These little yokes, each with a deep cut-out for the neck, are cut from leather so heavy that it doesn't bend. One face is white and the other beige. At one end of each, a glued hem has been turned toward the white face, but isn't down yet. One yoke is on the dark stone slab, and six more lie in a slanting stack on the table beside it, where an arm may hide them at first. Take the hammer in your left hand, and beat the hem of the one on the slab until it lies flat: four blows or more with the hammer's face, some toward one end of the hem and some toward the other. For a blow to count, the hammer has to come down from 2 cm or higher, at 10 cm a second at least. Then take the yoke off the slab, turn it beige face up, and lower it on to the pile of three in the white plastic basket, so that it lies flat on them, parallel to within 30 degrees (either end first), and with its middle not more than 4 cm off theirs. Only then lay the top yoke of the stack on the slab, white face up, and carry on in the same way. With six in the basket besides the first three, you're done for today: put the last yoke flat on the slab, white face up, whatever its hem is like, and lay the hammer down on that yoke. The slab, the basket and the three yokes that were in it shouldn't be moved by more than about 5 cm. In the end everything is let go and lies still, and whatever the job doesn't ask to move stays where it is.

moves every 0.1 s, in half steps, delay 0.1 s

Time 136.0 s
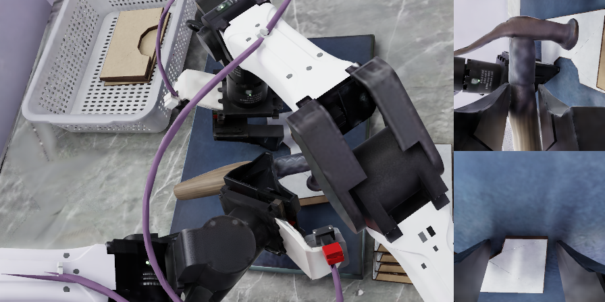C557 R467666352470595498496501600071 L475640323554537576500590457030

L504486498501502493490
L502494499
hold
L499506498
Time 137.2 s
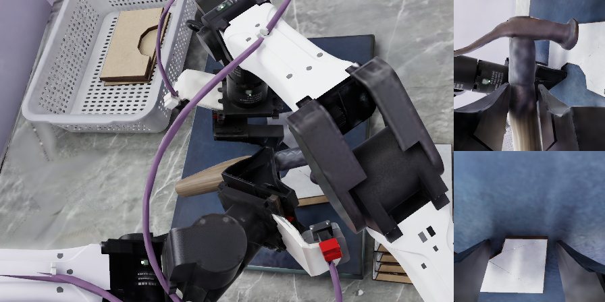C557 R467666352470595498496501600071 L476637323556534576504590457030

L496508500
L496506500
L496506500
L498502501
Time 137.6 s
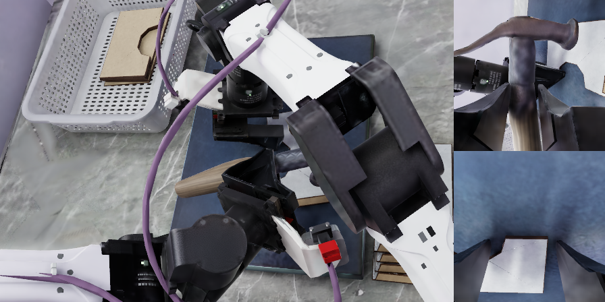C557 R467666352470595498496501600071 L476638323556534575503590457030

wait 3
L501500497509500504490
L501500493521500509490
L500500488530500513490
L502500487537500514490
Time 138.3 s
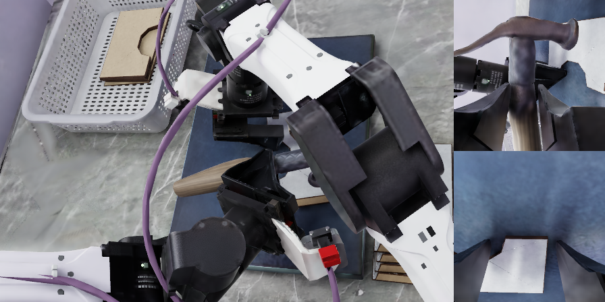C557 R467666352470595498496501600071 L476638321556532576499593462030

L502522495529498512490
L498540501519496506490
L498560505512494500490
L499576503508494498490
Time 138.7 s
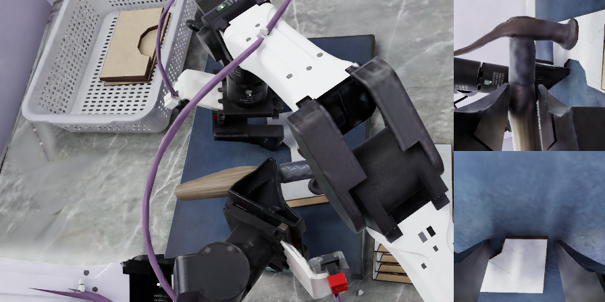C557 R467666352470595498496501600071 L476643320556527579493596472030

L501586502504496495490
L501566502503496494490
L502486499502498492490
L499424498
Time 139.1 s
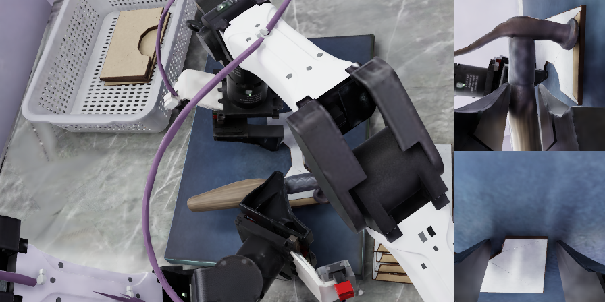C557 R467666352470595498496501600071 L476652321555524580495596474030

L496406497
L502398499
L507456501
L507522501500500509490
